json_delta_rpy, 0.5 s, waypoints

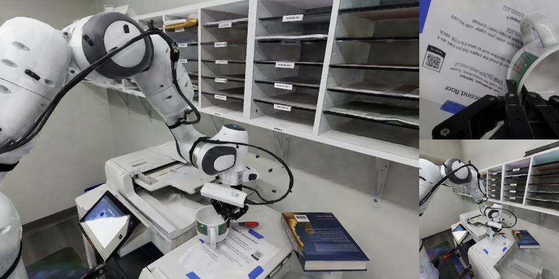R 591 -37 75, -3 4 -100, -27 96 5, 7. Camera 14 -469 632, 71 63 -33, 66 -75 -1

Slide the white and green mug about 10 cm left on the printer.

{"arm": {"position": {"x": 4.8, "y": 1.2, "z": -3.4}, "rotation": {"roll": 0.1, "pitch": -0.6, "yaw": 0.1}, "grip": 0.00}}
